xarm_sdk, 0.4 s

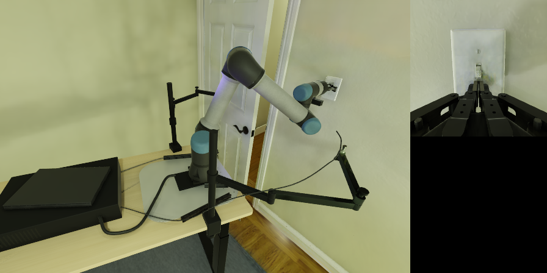R 43 -727 419, 36 -93 -5, 93 36 0, 1. Camera -810 220 752, 82 -24 -52, -28 -96 0
arm.set_servo_cartesian([43.0, -727.1, 419.0, 178.6, 86.9, 109.6])
arm.set_gripper_position(14)

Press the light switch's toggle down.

arm.set_servo_cartesian([44.0, -728.2, 403.7, 179.4, 87.0, 110.5])
arm.set_gripper_position(1)
